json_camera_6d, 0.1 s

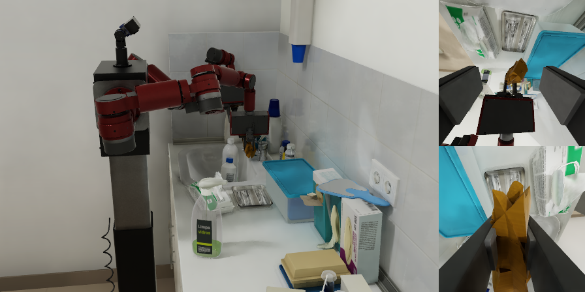R 117 2 1791, 1 87 50, -100 3 -1, 20. L 82 -118 1904, 15 95 -26, 97 -9 24, 64. Camera 859, 0 -94 -34
{"right": {"position": [0.117, 0.002, 1.791], "rotation": [0.024, 0.497, -0.867, -1.000, 0.025, -0.014], "gripper": 0.020}, "left": {"position": [0.082, -0.118, 1.904], "rotation": [-0.210, 0.286, 0.935, 0.966, -0.087, 0.243], "gripper": 0.064}}

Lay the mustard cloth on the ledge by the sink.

{"right": {"position": [0.113, -0.004, 1.813], "rotation": [0.198, 0.521, -0.830, -0.980, 0.075, -0.186], "gripper": 0.000}, "left": {"position": [0.083, -0.117, 1.908], "rotation": [-0.209, 0.279, 0.937, 0.966, -0.091, 0.243], "gripper": 0.065}}
